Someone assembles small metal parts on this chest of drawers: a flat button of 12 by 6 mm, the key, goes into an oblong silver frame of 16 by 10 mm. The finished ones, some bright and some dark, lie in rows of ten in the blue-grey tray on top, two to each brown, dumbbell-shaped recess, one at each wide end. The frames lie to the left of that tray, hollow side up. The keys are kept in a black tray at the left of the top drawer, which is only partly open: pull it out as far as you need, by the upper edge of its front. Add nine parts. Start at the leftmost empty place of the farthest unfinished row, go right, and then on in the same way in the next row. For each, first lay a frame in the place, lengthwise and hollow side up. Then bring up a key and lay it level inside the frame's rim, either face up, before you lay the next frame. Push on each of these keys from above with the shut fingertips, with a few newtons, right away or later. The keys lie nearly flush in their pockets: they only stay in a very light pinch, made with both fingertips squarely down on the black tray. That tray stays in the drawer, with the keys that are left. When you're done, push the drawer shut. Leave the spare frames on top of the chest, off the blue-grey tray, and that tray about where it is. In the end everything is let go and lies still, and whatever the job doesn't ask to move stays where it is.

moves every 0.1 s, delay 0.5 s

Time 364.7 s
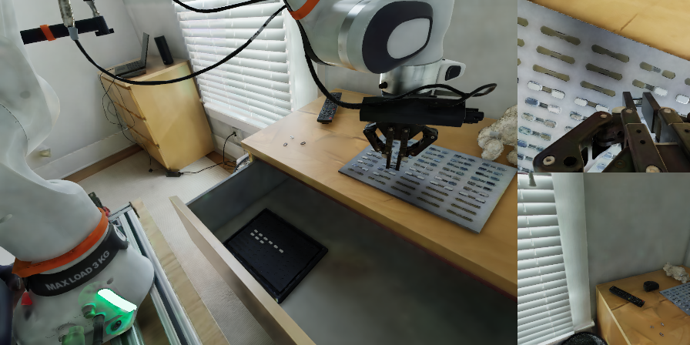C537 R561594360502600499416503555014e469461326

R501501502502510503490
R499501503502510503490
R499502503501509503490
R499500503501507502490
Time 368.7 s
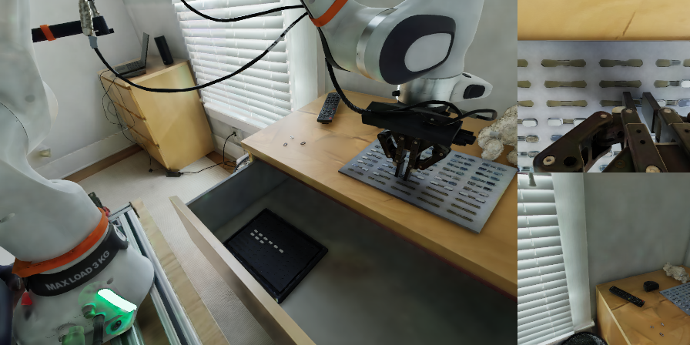C537 R564599358498600500435499576014e473465328

R504504501
R503504501
R502502500
R502501500
R502499500
R502499500
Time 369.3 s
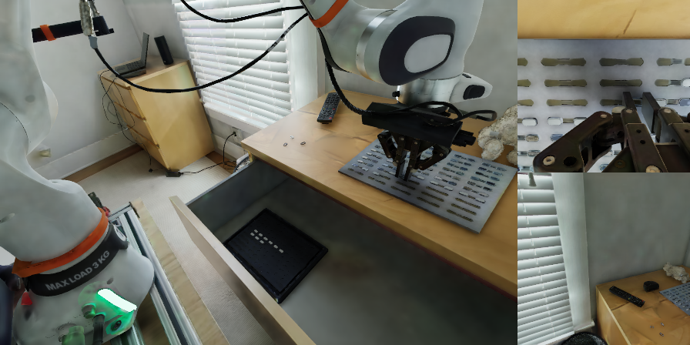C537 R564599358499600500435499576014e473465328

R502499500
R502499500
R502499500
hold
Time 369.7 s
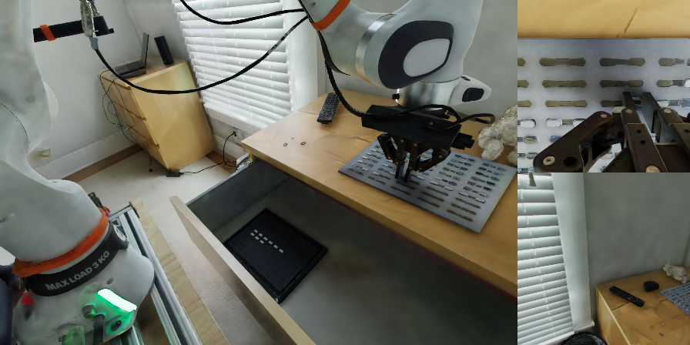C537 R564600359499600500435499576014e473466328

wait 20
R499500500499500500514
R500500500500500500509
R500500500500500499509
hold
R500494500
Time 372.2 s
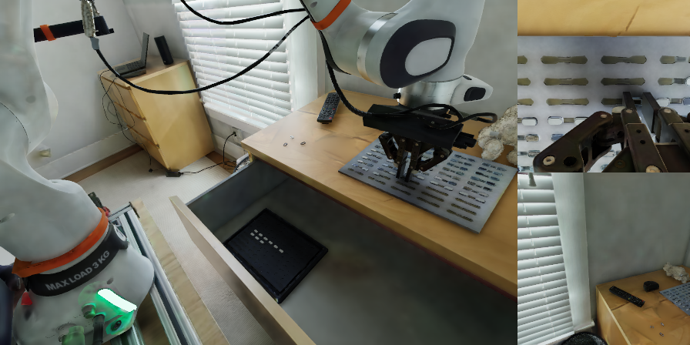C537 R565600359499600500435499576014e473466328

R500488500
R500476500
R499464499
R497462498
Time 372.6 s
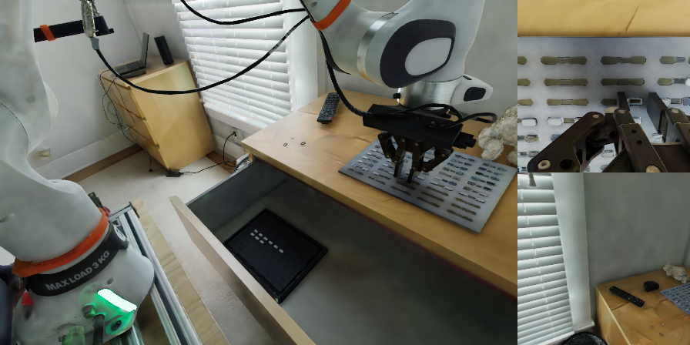C537 R565600359499600500435499576023e473466328

R495464498
R494475498
R494486498
R493494498
